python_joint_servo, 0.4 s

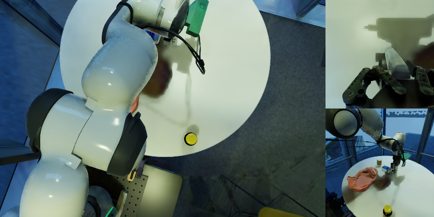R joints -12 51 7 -78 -6 127 -93, 727 -94 65, -2 0 -100, -100 1 2, 61. Camera 315 -186 921, 14 4 -99, 30 -95 0
arm.servo_j([-0.216, 0.891, 0.120, -1.362, -0.104, 2.216, -1.623])
arm.gripper.move(0.061)

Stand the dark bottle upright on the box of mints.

arm.servo_j([-0.217, 0.876, 0.119, -1.376, -0.105, 2.229, -1.622])
arm.gripper.move(0.060)
